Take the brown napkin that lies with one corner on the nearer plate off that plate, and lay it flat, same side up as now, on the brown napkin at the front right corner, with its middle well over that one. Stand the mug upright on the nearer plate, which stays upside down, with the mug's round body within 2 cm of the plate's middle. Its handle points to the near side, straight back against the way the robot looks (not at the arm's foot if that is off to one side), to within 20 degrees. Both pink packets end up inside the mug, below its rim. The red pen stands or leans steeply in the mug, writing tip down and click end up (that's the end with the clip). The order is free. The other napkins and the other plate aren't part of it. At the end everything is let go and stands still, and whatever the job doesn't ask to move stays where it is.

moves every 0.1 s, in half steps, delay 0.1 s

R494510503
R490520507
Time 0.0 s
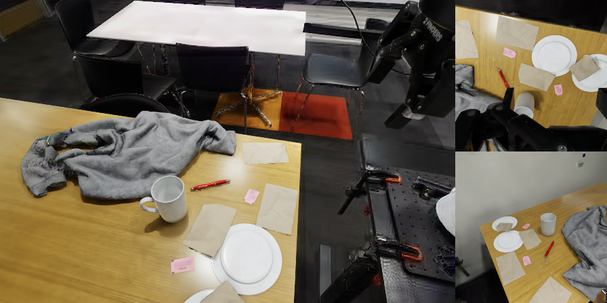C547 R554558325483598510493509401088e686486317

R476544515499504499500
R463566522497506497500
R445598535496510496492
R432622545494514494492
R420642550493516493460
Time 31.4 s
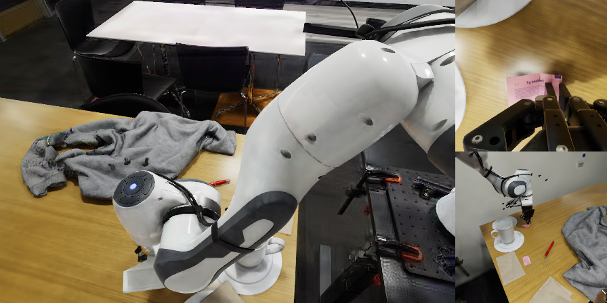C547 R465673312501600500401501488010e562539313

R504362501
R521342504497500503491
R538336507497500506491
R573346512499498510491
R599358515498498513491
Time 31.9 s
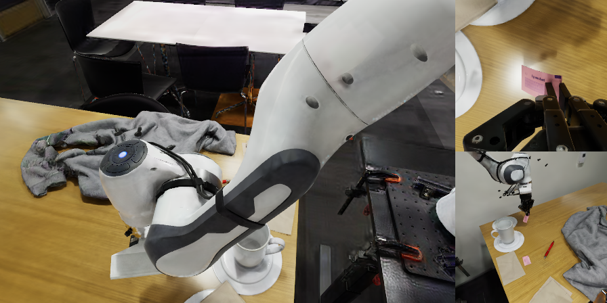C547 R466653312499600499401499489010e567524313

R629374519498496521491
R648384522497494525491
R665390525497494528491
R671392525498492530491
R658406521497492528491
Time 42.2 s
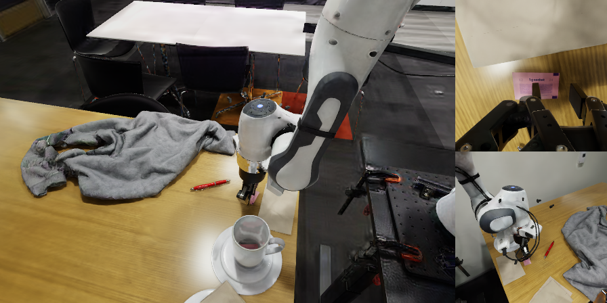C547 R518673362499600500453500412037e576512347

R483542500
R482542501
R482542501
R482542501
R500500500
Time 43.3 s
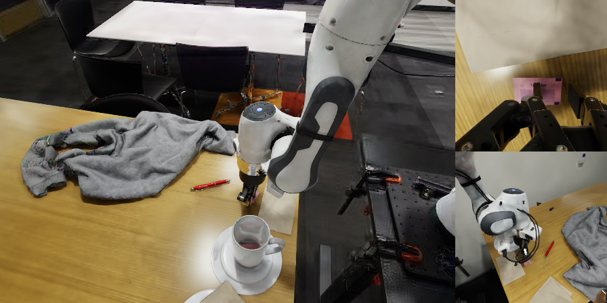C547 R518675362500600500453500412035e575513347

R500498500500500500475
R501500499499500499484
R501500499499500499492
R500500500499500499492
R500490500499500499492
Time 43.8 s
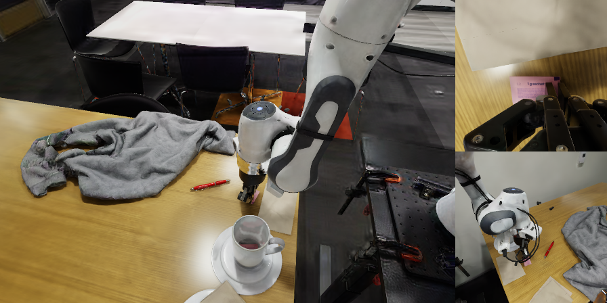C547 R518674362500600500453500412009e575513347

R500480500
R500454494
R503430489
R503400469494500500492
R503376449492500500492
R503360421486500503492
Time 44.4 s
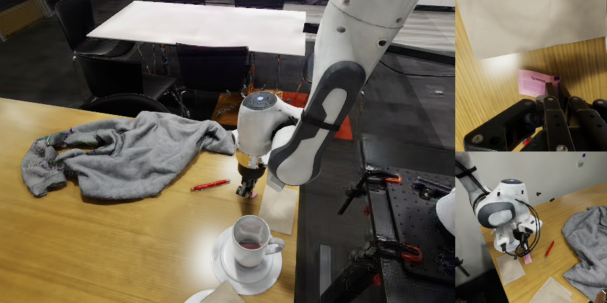C547 R516665361498600500453499411009e579506345

R504352404484502504492
R505352388480500505492
R507354381480500505492
R507358378479498507492
R505360380480498508492
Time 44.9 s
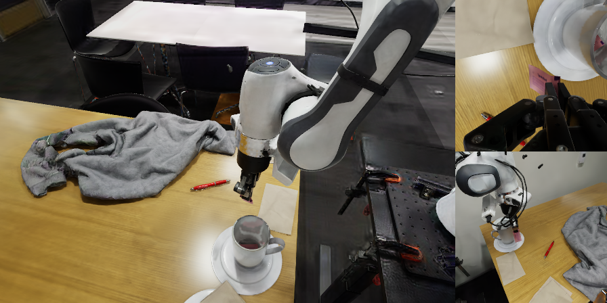C547 R513642344494599491452489413009e592491340

R505376388480496508492
R505390397482496507492
R505428417484496507492
R502460434486496506492
R503512458490496504492
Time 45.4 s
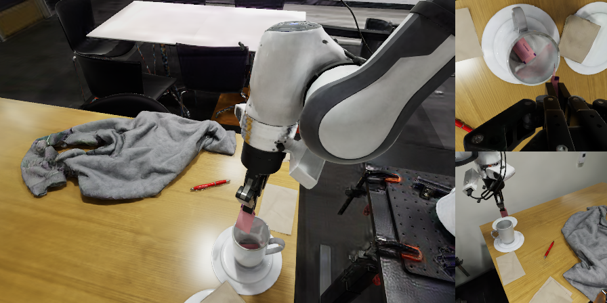C547 R513620321488597480453476415009e607481332

R500550475493496501492
R496582490494498503492
R487606496494498503492
R483614494494498503492
R479616496494498503492
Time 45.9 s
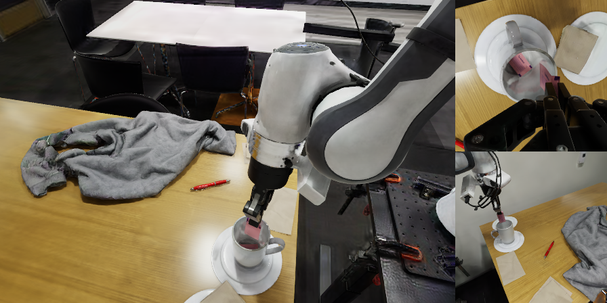C547 R516628317488597478454475415009e604483333

R476606498
R472596500
R469576500
R466562500
R467546498
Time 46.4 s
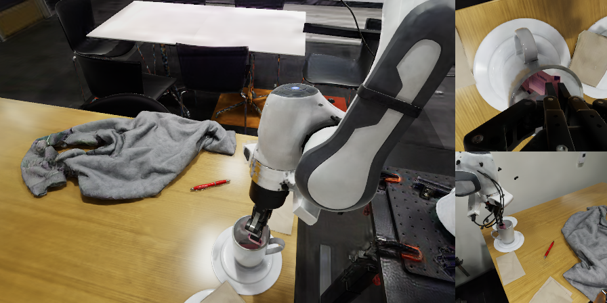C547 R517643317488596476453474416009e593490338

R469534500
R472524500
R472518500
R473514501
R473514501
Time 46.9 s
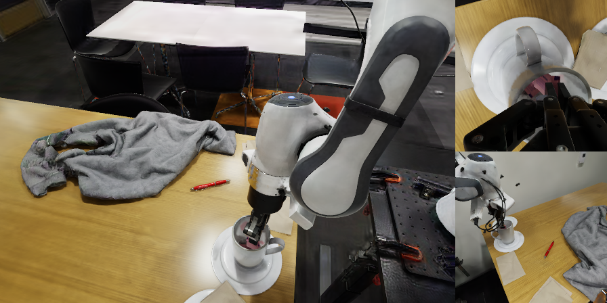C547 R516647317488596476453473416009e589494340

R475514500
R475514500
R477514500
R484512498
R492508500
hold
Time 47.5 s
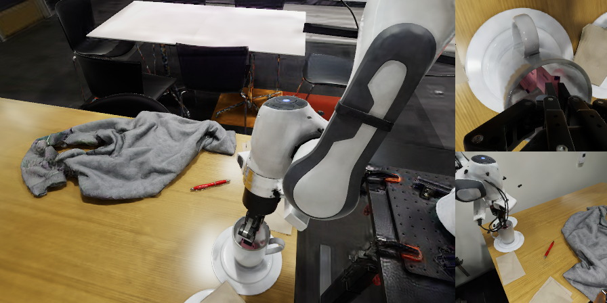C547 R513649317487596475455472415008e587496340

hold
R501494501
R503494500
R503494500
R503494500
R503494500
R503494500
R503494500
R503494500
R503494500
R506496500
R506498500
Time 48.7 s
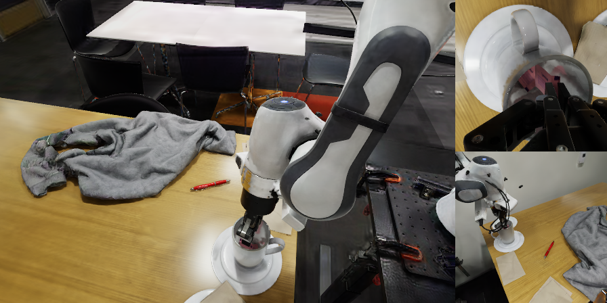C547 R513650317487596475455472415008e586496340

R507498499
R507500499
R507500499
R504500499
hold
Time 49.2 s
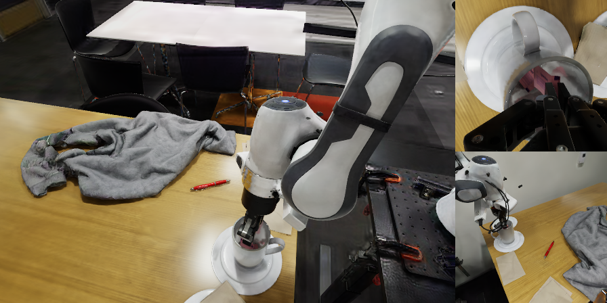C547 R513649317487596476455472415008e587496340

hold
hold
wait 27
R500498500500500500514
R500498500500500500512
R500498500500500500511
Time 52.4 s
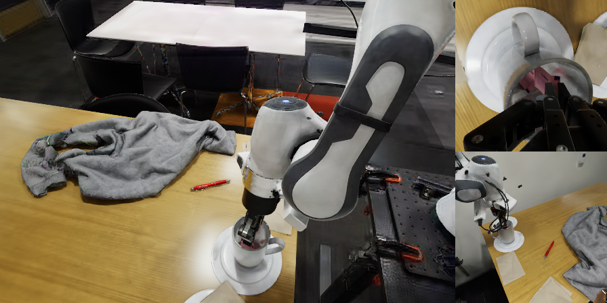C547 R513649317487596476455472415013e587496340

hold
R500490500
R500482500
R500458500
R501436501
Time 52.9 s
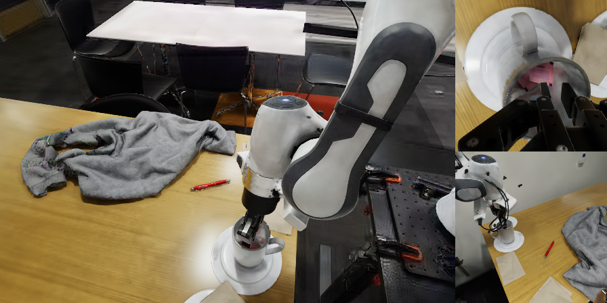C547 R513648317487596475455472415020e588495340

R496422516503496497500
R493414530506494497500
R481434558510486496500
R467456583516478493500
R447500611520468489500
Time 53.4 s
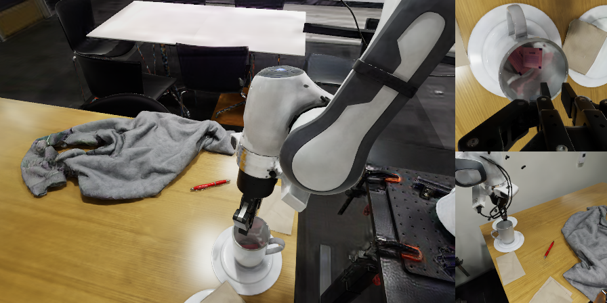C547 R511635320489596476458474413020e594489337

R430538628521460485500
R415574639521454482536
R404602642521446479536
R398624645520440475533
R397634643520438472524
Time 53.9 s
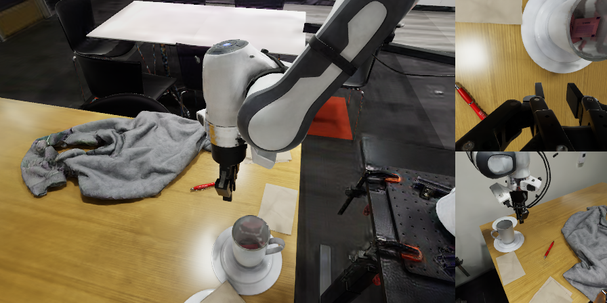C547 R501636343504599487477488403036e588496341

R394640641519436470515
R396640639517436469507
R404640622514442472500
R410636611513450476500
R417620590510460485500
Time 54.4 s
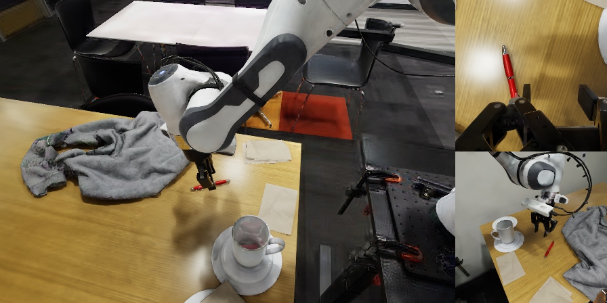C547 R490654365525597499510496401056e571522347

R426604573510470490500
R443580550510478496500
R463566534509484497500
R477552522507486499500
R486540520507488499500
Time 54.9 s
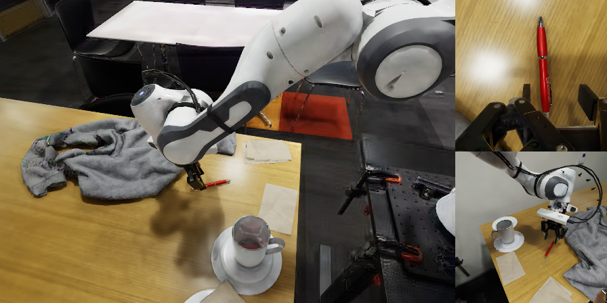C547 R481667374530595503520497402056e564545348

R491532520507488499500
R494530520507488499500
R496530518507488499500
R497532517507488499500
R498530513506492500500
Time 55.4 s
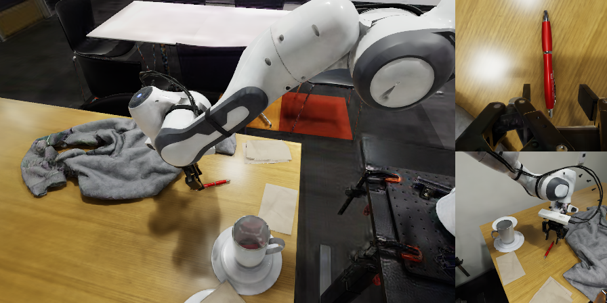C547 R480668375530595505522498403056e564549347

R497522508503494500500
R496512504
R493502504
R494496503
R499494501
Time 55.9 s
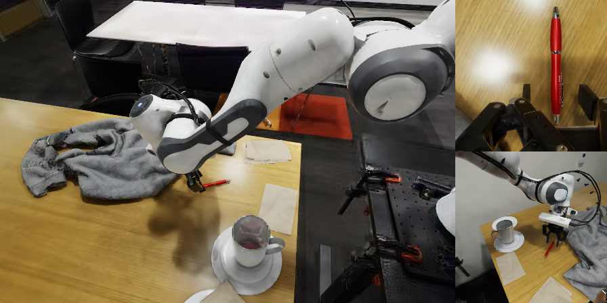C547 R480672376531595508526500403056e563553347

hold
R504498499
R504498499
R504498499
R504498499
R504498499
R504498499
R504498499
R504498499
hold
R501496499
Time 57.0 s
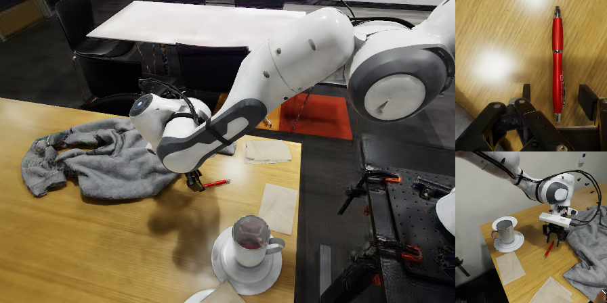C547 R479672376531595508526500403056e563553347

R500496497
R500498497
hold
hold
R497506497
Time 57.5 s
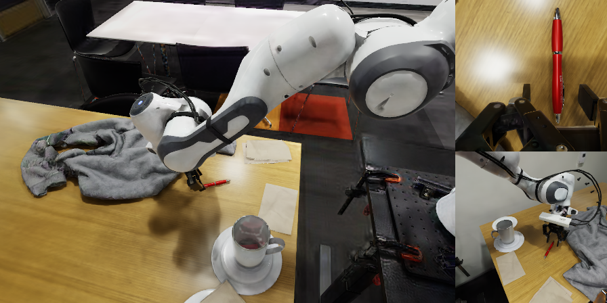C547 R480671376530595508526500403056e563552347

R493512499
R492516500
R492522500
R492528500
R492530500
R489534500
R486534500
R484534501
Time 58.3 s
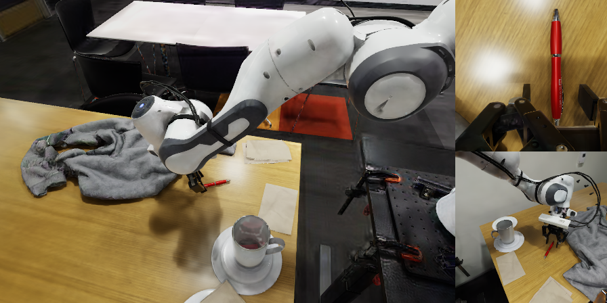C547 R481673376531595508526499403056e563553347

R483534503
R483534503
R483534503
R484534501
R500500500500500500500
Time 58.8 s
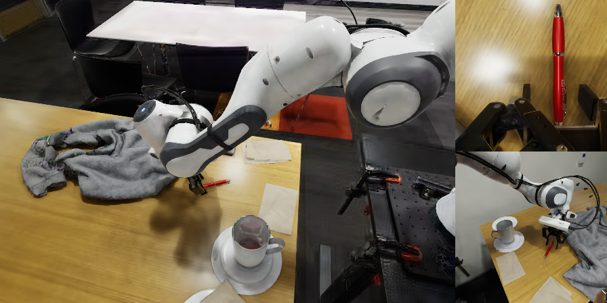C547 R481676376531595507526499403056e563555347

hold
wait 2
R500498500500500500460
R500496500500500500460
R500496500500500500460
R501500499500500500460
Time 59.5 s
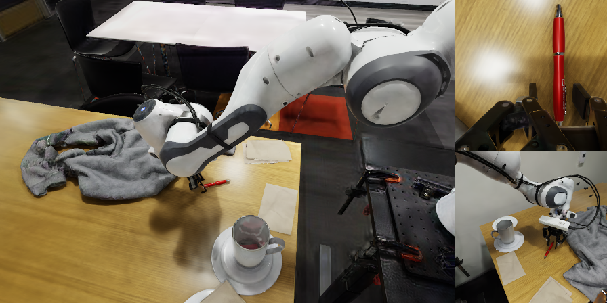C547 R481675376531595508526499403039e563555347

R501500499500500500466
R501502499500500500475
R501502499500500500484
R501502499500500500485
R501502499500500500485
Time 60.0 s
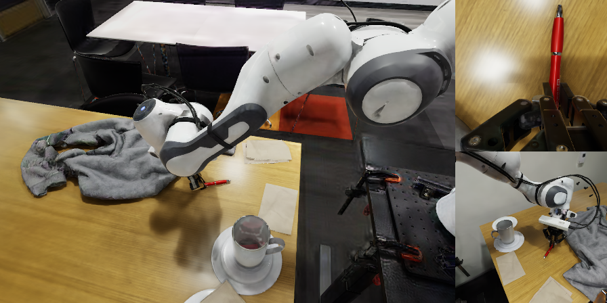C547 R481675376531595508526499403015e563554347

R501492499
R500482500
R503456494497498500490
R503432492496498501490
R513402473486490506490
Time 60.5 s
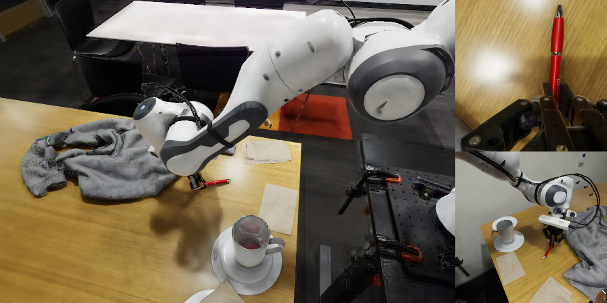C547 R481673376531595508526499403015e564551347

R523382455476484510490
R542374428460474517490
R560372407452468522490
R576376389445460529490
R587380381442456535490
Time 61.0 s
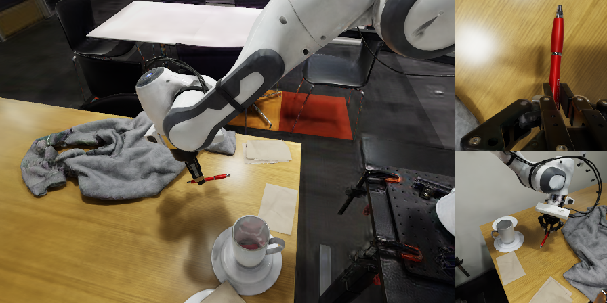C547 R482655366521598493539485409015e570529351

R592384376445454541490
R592388379446454545490
R589388382449454550490
R586390385451454553490
R579390389456458558490
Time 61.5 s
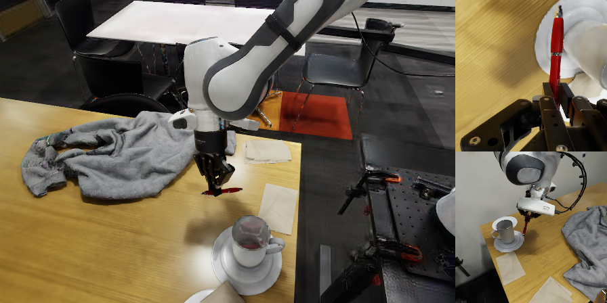C547 R495635341502591460569469434015e589505361

R573392392457460562490
R560400399461464563490
R549408407466468562490
R529436427471474556490
R513460442477480551490
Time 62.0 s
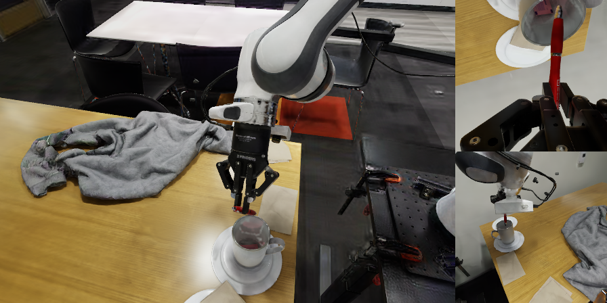C547 R508620320487575436589481459015e607495368

R490500465481488538490
R473528479483494531490
R462554493484498521490
R458574505487502515490
R457584514490502513490
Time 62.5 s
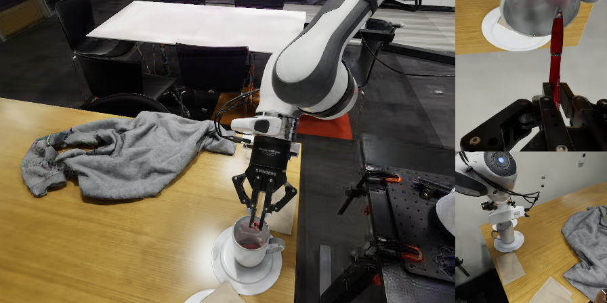C547 R516623312480567428595496470015e611500377

R455586517493502510490
R453576521493500510490
R450568524494500508490
R453554526497500508490
R457544525497500508490
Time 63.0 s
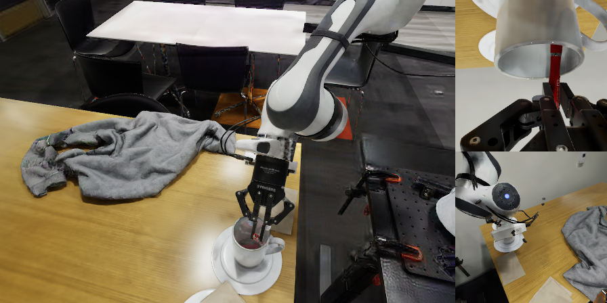C547 R517638314479564426595496470015e606512384

R462530524499500507490
R464522521499500507490
R463512519500500508490
R460508517500500508490
R460504517501500507490
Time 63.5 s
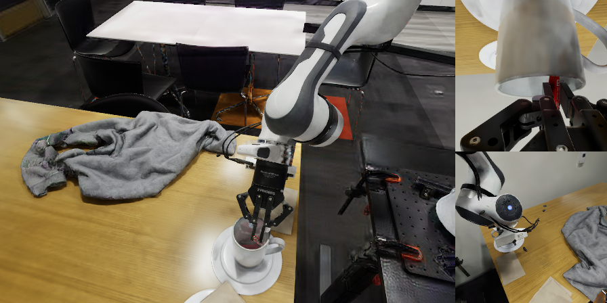C547 R518643315478564426595497469015e605517387

R460504517500500506490
R460502517500500506490
R462502515500500506490
R465502512
R474504508
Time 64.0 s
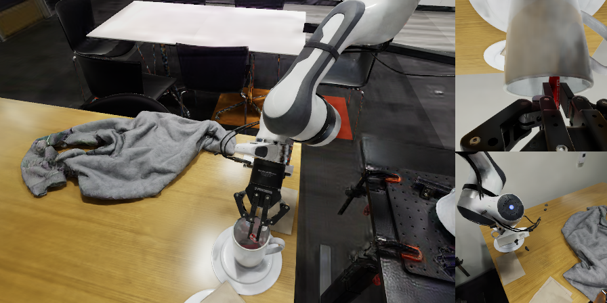C547 R515643316477564426595499469015e605517387

R484502504
R494500500
hold
R504496499
R506496500
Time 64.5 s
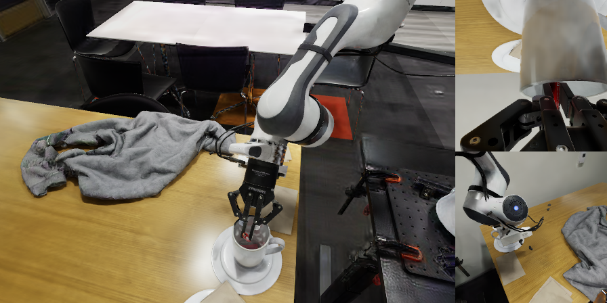C547 R512644317476563426595500469015e604520387

R506496500
R504496501
R504498501
R503498503
R503498503
R503498503
R503498503
R503498503
R503498503
R503498503
R503498503
R504498501
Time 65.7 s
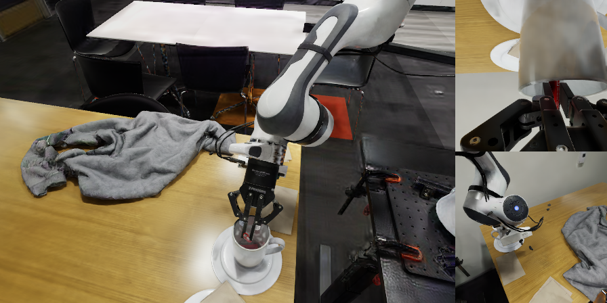C547 R512644317476563426595499469015e604519387

hold
hold
hold
hold
R504500499500500500514
R501498499500500500514
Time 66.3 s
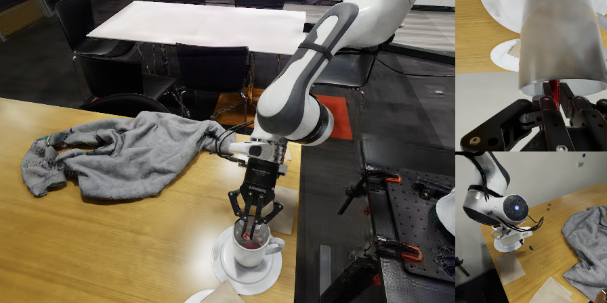C547 R512644317477563426595499470015e604519387

R500498500500500500514
R500498500500500500506
R501490504
R503484509
R505460523
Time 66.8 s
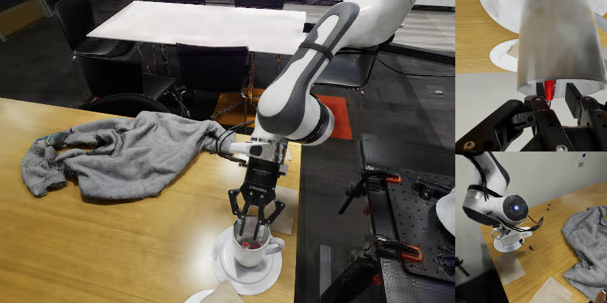C547 R513643317477563426595499470029e605518387

R510438533
R517408551
R522388565
R525384568501502499540
R526390567501504496540
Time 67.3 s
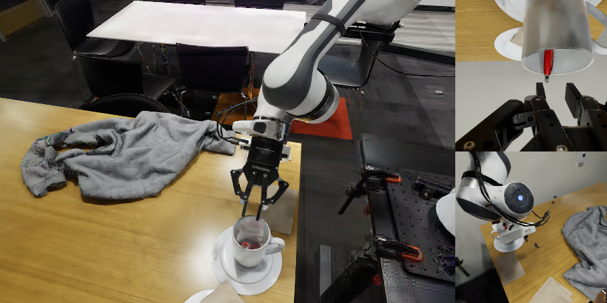C547 R514631325476562425596501471030e612510386

R521416547503504494540
R514438531503504494540
R504462513501504496540
R497476500499506496531
R490484496497506497522
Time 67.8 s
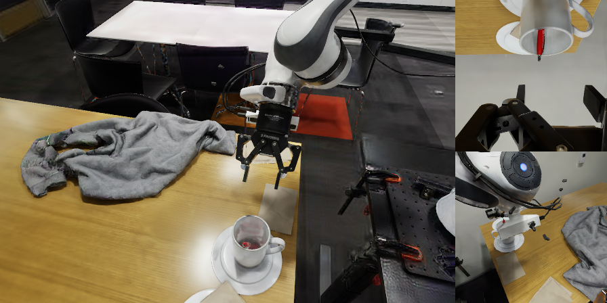C547 R519619334478563426596501472066e622499381

R489488494496506499514
R486488497496506499505
R484486498496506499500
R484488498497506500500
R486490500
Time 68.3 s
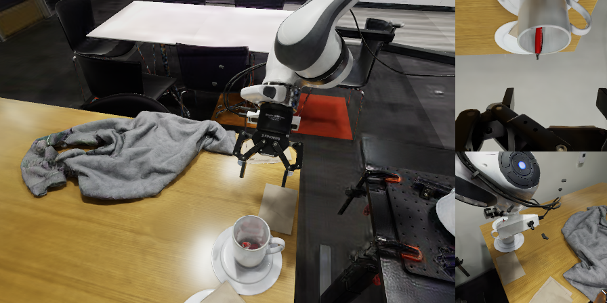C547 R519618334478563426596499471088e622498380

R489492503
R493496504
R496498504
R497500503
hold
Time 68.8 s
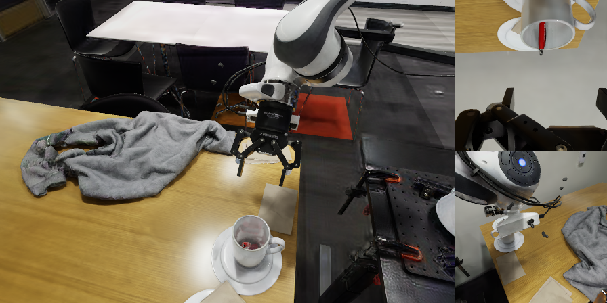C547 R518617334477563426595499470088e622498380

hold
hold
hold
hold
hold
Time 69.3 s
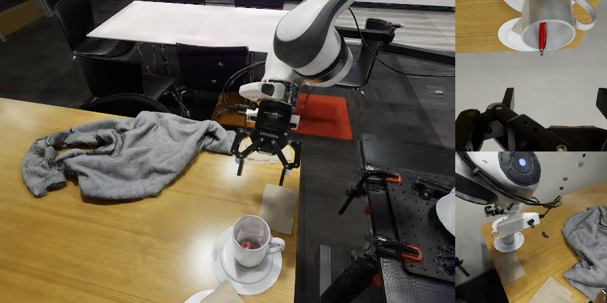C547 R518617334477563426595499469088e622498380

hold
hold
hold
hold
hold
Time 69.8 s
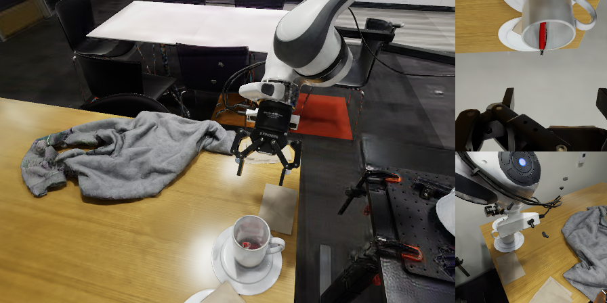C547 R518617334476563426595499469088e622498380

hold
hold
